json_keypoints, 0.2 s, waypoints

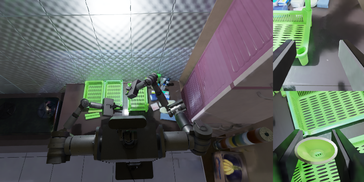R 471 27 237, 14 56 -82, 95 -31 -4, 26. L 339 91 179, 0 -86 -51, -100 0 0, 39. Camera -132 -33 1419, 46 -2 -89, -4 -100 0
{"right": {"points": [453.8, -40.0, 334.8, 449.0, 34.0, 237.7, 492.8, 20.0, 235.8]}, "left": {"points": [339.0, 194.1, 239.8, 309.8, 90.8, 178.7, 368.6, 90.8, 178.9]}}

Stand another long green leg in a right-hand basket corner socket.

{"right": {"points": [516.3, -34.8, 329.5, 539.8, 34.7, 234.0, 557.3, 24.9, 233.3]}, "left": {"points": [338.3, 191.6, 238.1, 308.6, 88.4, 177.1, 366.5, 88.0, 177.1]}}
